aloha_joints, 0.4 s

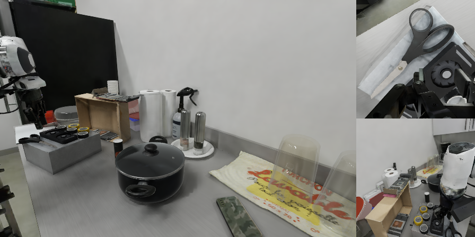R joints 7 19 29 -143 -44 161 105, 359 313 166, 11 2 -99, 48 88 7, 42. Camera 270 -605 441, 68 67 -30, 71 -70 3
[0.119, 0.336, 0.507, -2.496, -0.768, 2.802, 1.836, 0.50]

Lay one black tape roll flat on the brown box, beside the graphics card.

[0.130, 0.519, 0.546, -2.207, -0.955, 2.698, 1.252, 0.79]
